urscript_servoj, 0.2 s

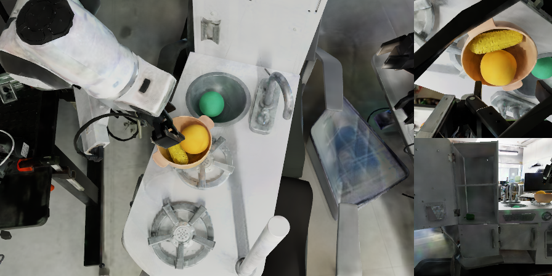R joints -24 23 8 -104 11 145 -37, 702 -174 415, 36 9 -93, -22 98 1, 63. Camera 739 -531 1038, 4 46 -89, 100 -7 0
servoj([-0.4156, 0.4031, 0.1469, -1.8153, 0.2003, 2.5249, -0.6482])
rq_move(64)

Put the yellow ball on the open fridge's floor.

servoj([-0.4283, 0.4592, 0.1617, -1.7827, 0.2115, 2.5401, -0.7308])
rq_move(49)
